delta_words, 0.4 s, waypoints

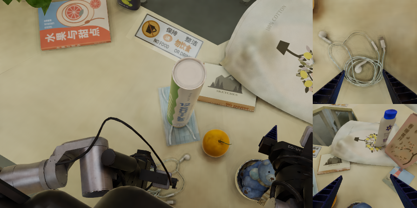R 331 901 153, 28 61 74, 94 -2 -34, 103. L -13 1096 55, 46 88 -9, -20 0 -98, 82. Camera 1110, 0 97 25, 100 0 0

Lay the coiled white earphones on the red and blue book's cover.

L left 13 up 32 away 10 tipaway 0 close 15
